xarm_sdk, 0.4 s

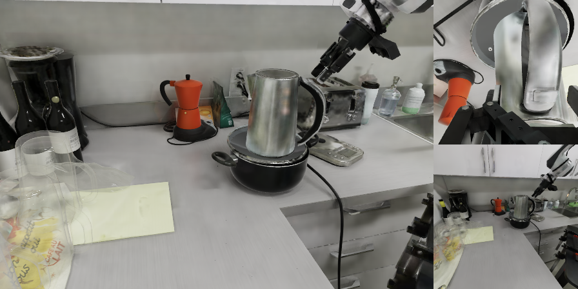R 545 -128 316, 46 32 -83, -54 84 3, 75. Camera 256 654 515, 56 -69 -46, -77 -64 2
arm.set_servo_cartesian([544.6, -128.5, 316.4, 178.1, 33.9, -148.1])
arm.set_gripper_position(731)

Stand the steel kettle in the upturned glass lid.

arm.set_servo_cartesian([513.0, -142.2, 337.3, 177.7, 34.0, -147.8])
arm.set_gripper_position(725)
